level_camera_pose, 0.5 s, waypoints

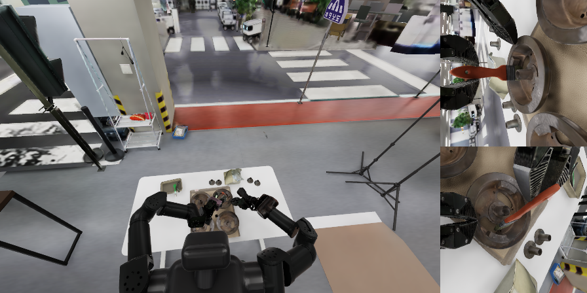R 98 1225 590, -57 70 42, 60 0 80, 0. L 24 1140 602, 39 52 76, -88 -2 47, 22. Camera 1278, 0 73 69, 100 0 0
R524806398443570542560500580000 L506785401539552576412498547022

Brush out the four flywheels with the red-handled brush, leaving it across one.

L509785392539554574412499547000
